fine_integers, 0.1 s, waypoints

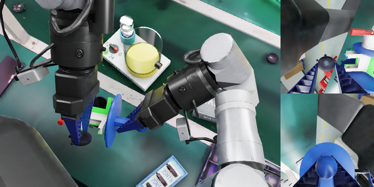R 235 53 245, -81 19 -56, -58 -42 70, 22. L 156 80 341, -55 -45 -70, 58 40 -71, 41. Camera 188 -68 869, 21 24 -95, 75 -66 0
23477,5309,24511,20430,-14472,-12359,2207,15604,8031,34086,-12046,-23540,10073,4144

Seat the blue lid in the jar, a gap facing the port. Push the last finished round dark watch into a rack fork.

23263,5234,24615,20248,-14439,-12415,0,16024,8195,32943,-12098,-23530,10001,3074
